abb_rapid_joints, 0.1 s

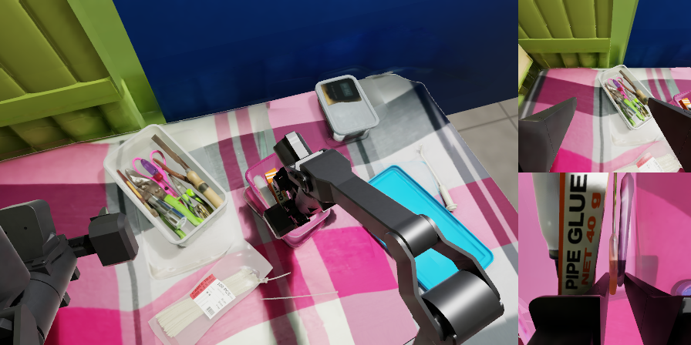R joints 13 111 74 -51 2 -2, 350 -159 29, 5 -3 -100, 26 -97 5, 14. L joints -1 70 75 -45 1 0, 352 218 302, 78 -3 -63, -4 -100 1, 86. Camera 149 7 771, 40 -12 -91, -28 -96 0
T_ROB_R: MoveAbsJ [12.6,110.9,74.3,-50.9,2.5,-2.2], vmax, fine, tool0;
T_ROB_R: g_MoveTo 14.0;
T_ROB_L: MoveAbsJ [-1.1,69.7,75.4,-44.6,1.1,0.0], vmax, fine, tool0;
T_ROB_L: g_MoveTo 85.9;

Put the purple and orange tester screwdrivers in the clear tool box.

T_ROB_R: MoveAbsJ [12.6,107.8,79.2,-58.1,2.4,-3.1], vmax, fine, tool0;
T_ROB_R: g_MoveTo 0.0;
T_ROB_L: g_MoveTo 86.0;
